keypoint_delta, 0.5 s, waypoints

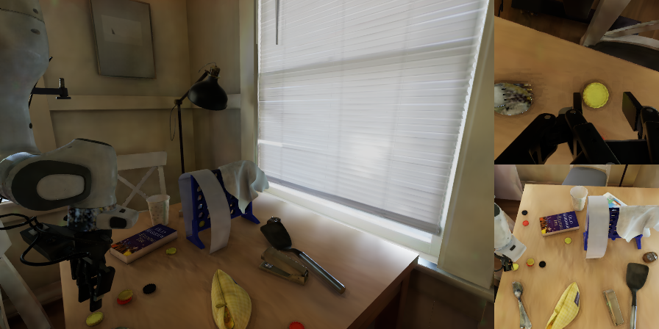R -345 407 455, -9 98 -15, -84 0 53, 45. Camera 461, 0 23 97, 100 1 0

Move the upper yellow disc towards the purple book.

R500539502494500501503500498
